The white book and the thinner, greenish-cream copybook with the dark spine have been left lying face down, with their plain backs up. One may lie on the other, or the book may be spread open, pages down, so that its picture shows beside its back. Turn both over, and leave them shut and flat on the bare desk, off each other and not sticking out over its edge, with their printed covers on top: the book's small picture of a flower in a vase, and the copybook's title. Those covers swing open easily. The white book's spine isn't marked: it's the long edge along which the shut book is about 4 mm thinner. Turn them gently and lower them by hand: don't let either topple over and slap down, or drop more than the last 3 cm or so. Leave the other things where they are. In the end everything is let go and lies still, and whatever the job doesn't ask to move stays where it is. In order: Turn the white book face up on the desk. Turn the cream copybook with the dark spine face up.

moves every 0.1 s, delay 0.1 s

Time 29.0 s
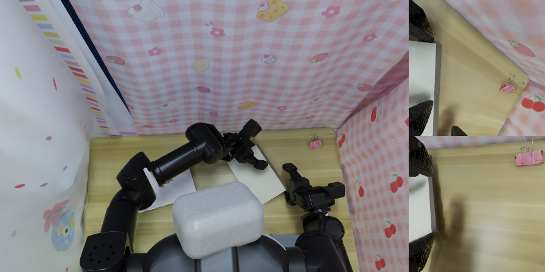C571 R573819315481587546511548413093e598745201 L557821339566574511545472416093e452740290

R493472512502492501500 L496472502492494509500
R492461520503489500500 L496456509496491504500
R488458522502487500500 L492453510498488500500
R490461523502487500500 L488459508503488493500
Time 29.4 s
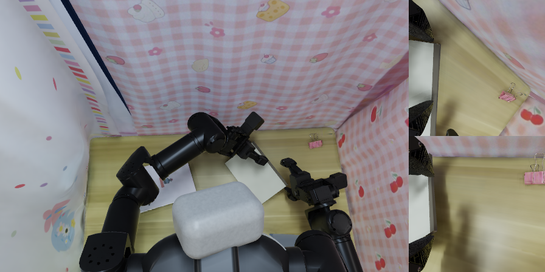C571 R571809318474587542521548415093e603744205 L552811341556582512558472424093e452738291

R490466522503488500500 L489463507508489488500
R490471520503488500500 L486471502510489487500e455521473
R489475519502488500500 L487473502511489487500e458517472
R490479519501489500500 L486479500511490489500
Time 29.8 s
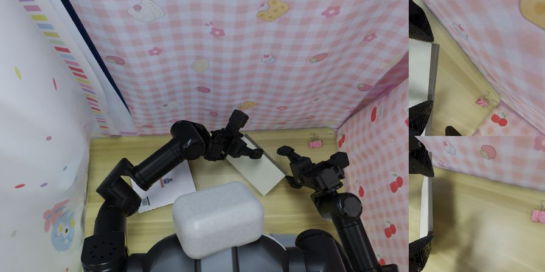C571 R567798324468586539535549420093e611743215 L546799345562573529566471431093e439745285

R489482519501489500500 L487482500512491489500
R489485518502489500500 L488484500512491489500
R489487517503490499500 L488487499512491490500
R489490515506491497500 L490490498510491492500
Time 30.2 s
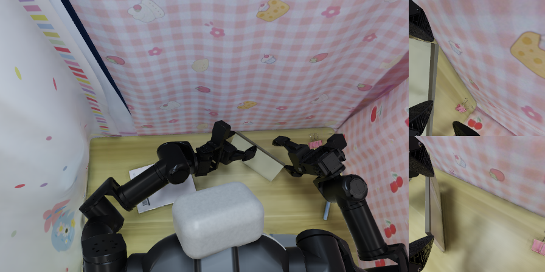C571 R563791332462586533548549428093e617742229 L538791347566554553573473437093e425752270

R488491514509490496500e507493514 L490494498508492494500
R489493510513491494500e505495502 L493495499504493496500
R490494508516493493500 L496497498500495498500
R489495502516494494500 L498494501500496498500
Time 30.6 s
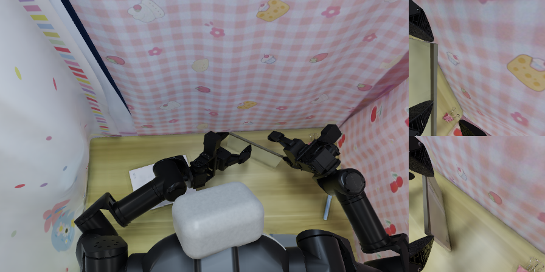C571 R561789337466584542561554442093e619740232 L533791348561545565579474444093e421755261

R489495500516495494500 L499493501501496498500
R491495498516497494500 L501493500501498498500
R492496496517498494500 L503493500
R492496494517498495500 L503493500504500497500
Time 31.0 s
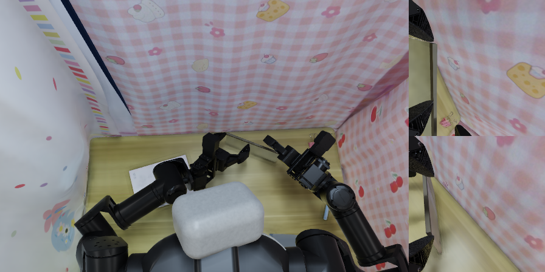C571 R559788339473575560571558459093e616741224 L531791348558545568581474447093e421756259

R492497493516499495500 L503493499507500496500e501505488
R493498493516500494500 L503498496511500494500
R491498492515499495500 L502498497515500492500
R491500489515499495500 L501503492515501492500
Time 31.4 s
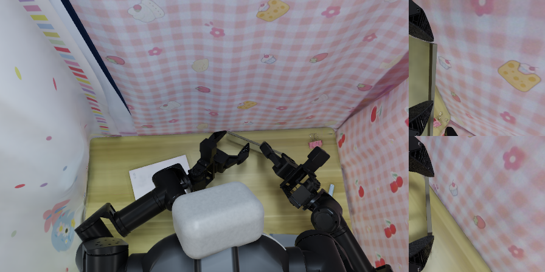C571 R558786338481560577578557475093e610741211 L531788349560530574580477444093e421758254

R491501488516499494500 L500505490514501493500
R489505482513499495500 L499506485512500494500
R488507479512499496500 L498505482511500494500
R486509472508500498500e476493468 L495506475508501496500
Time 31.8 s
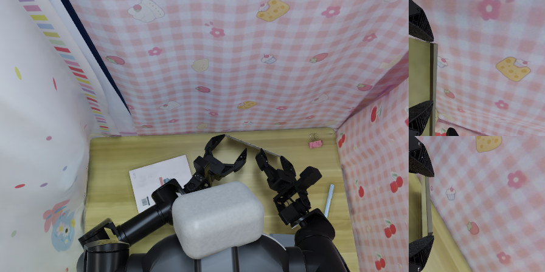C571 R556786334486543589584553488093e603740199 L529789345562508578578481440093e422760245

R484510466505500499500e476490468 L493507469504501498500
R484510465 L493508466
R484512464 L493509466
R489507477 L496504477
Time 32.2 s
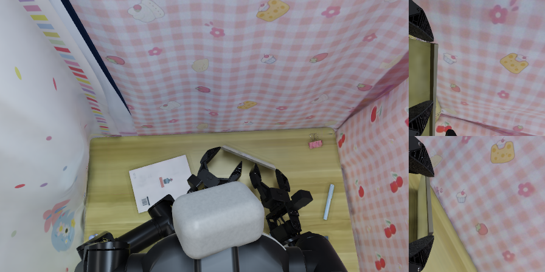C571 R552790321488536592585551492093e594737188 L525793334562502578577483439093e421760238

R489510479 L496507478e498500483
R488513475 L495510473e500500480
R488513477 L496511478
R489515479497500502500 L497513480498502500500
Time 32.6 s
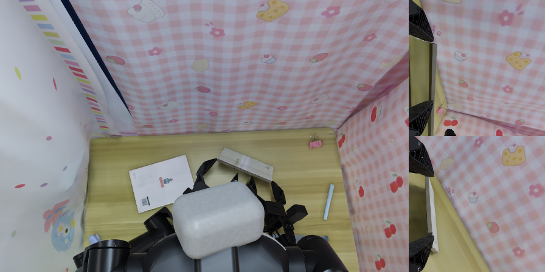C571 R548795312487537592585551491093e591733183 L522798324562502578577483439093e419760231

R488519478497500502500 L496517477498502500500
R489516482 L497515481498501501500
R491519485495499503500 L499518482494501502500
R491521486494500504500 L498520483492501503500
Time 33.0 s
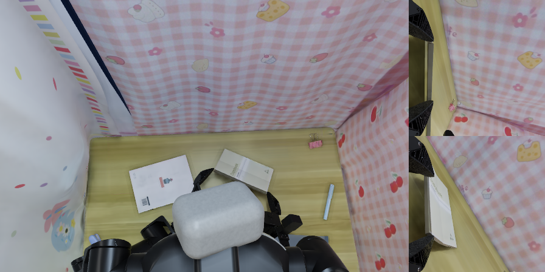C571 R545802305487540591585552489093e588732180 L519805318563506577577482439093e418759228

R492516489495500503500 L500515486494501502500
R493513493494499504500e508502505 L501512491493501502500
R494514495493499504500e511502507 L502512492490501503500
R495511498494499503500 L502509493491501503500
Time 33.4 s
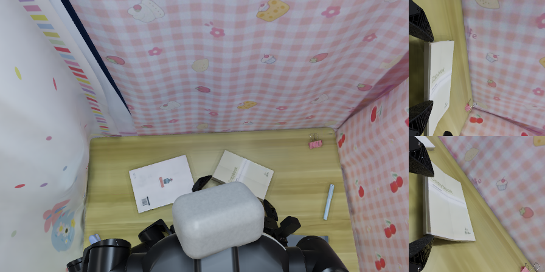C571 R544811299485549586582555482093e588732181 L517814312563521575578479441093e415758226

R495506500496499503500 L502504496494500502500e498498496
R496504502496499503500 L503503498494500502500e498499497
R496503503495500504500 L504503499493500502500
R497501504495500504500 L504500500493501501500
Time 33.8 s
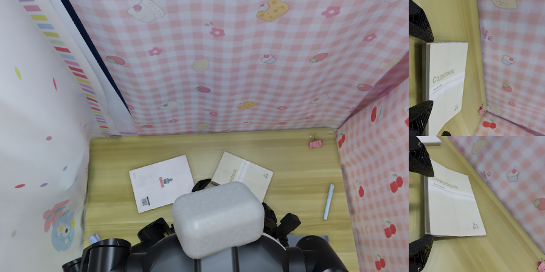C571 R543816298483556581579556477093e591733182 L517819310561533572579477444093e413756225

R496500504496499503500 L504499501494501501500
R496499505498499502500 L504498501496500501500
R496499505497500503500 L504498501495500501500
R496500504495500504500 L505499501493501502500
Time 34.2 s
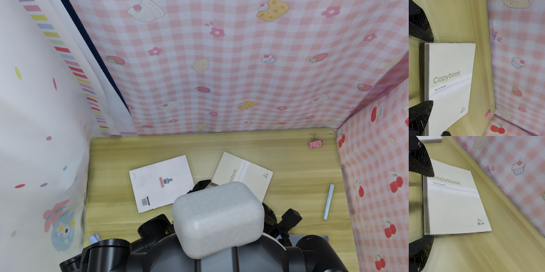C571 R543819298482561577578557474093e593733184 L517822310559541569580475446093e411756227

R496498505495499504500 L505498502493501502500
R496496505498499502500 L505495502497500500500
R496496504 L505495501
R496496503 L505495501
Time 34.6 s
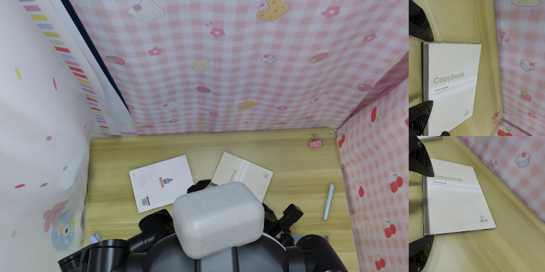C571 R543820298480566573576558469093e595734186 L517823310557550565581474448093e411755229

R496496503 L504495501
R496496503 L504495500
R496496503 L505495500
R496496503 L504495500
R496496503 L504495500
R498497501 L501497502
R500499500 L497499504
R504495499 L494494506
R509490497 L490489507
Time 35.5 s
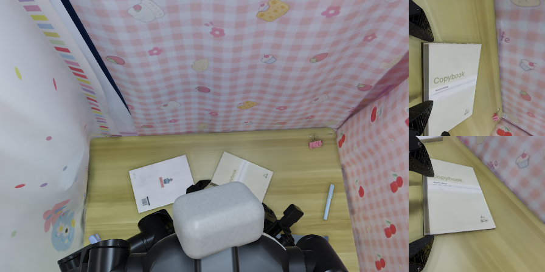C571 R543820298479565573575558470093e596733185 L516823310558549565581473448093e410755229

R509478498 L491476509
R507469498 L492467509
R520465492 L493461515
R535466485 L491461521
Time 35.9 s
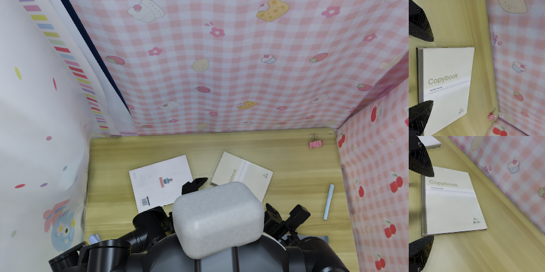C571 R548811296478565573575559470093e600725183 L513815311558550564581472448093e405752230

R541468482e521443489 L490461524
R540470482e514442489 L490462524
R533476486 L493469520
R525482489 L494475517e497497504
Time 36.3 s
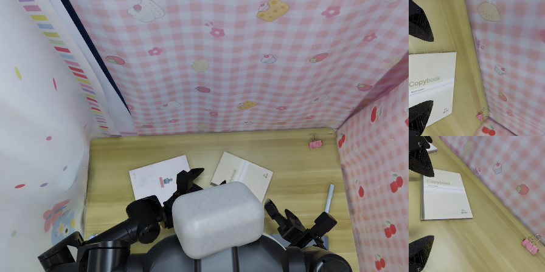C571 R561799290478564573575560470093e608707180 L510804317558550564581472448093e400749234

R512490495 L497485510e500500500
R504497498 L499492506
R499498501 L500496502
R499498501 L500496503
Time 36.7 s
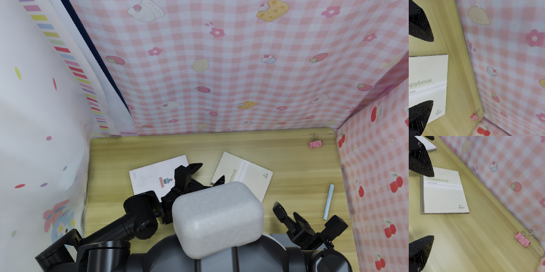C571 R567795287479565573575558470093e610697179 L509798321558549565581473448093e400748235

R499498502 L500496503
R500498502 L500496504
L500496503
L500497502
L500498501
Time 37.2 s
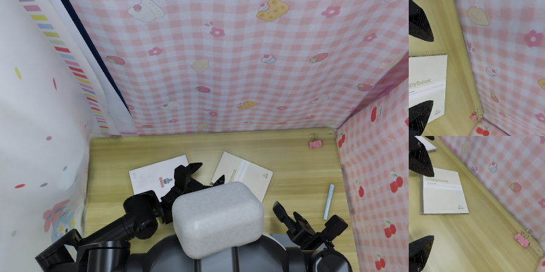C571 R567795287479565573575559470093e610697179 L509798321558549565581473448093e400748235

hold
hold
hold
hold
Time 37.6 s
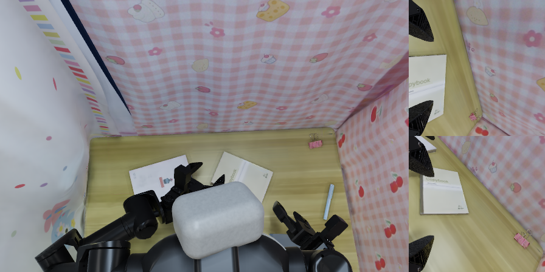C571 R567795287479565573575559470093e610697179 L509797321558549565581473448093e400748235

hold
hold
hold
hold
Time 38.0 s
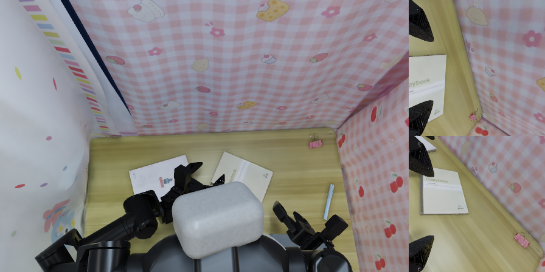C571 R567795287479565573575559470093e610697179 L509797321558548565581473448093e400748235

hold
hold
hold
hold
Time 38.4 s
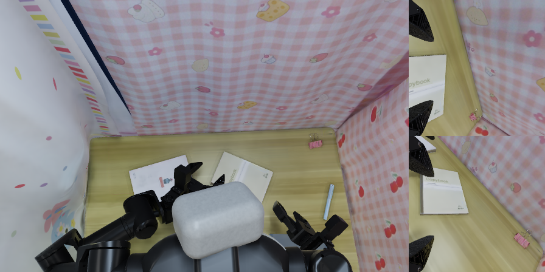C571 R567795287479565573575559470093e610697179 L509797321558548565581473448093e400748235

done
